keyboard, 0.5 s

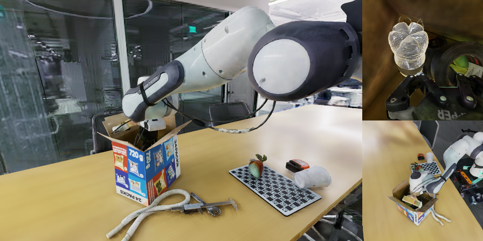R -143 376 657, -9 100 2, 25 0 97, 50. Camera 489, -1 29 96, 100 2 0

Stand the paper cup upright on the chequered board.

> r89 w1 i1 j1 x1
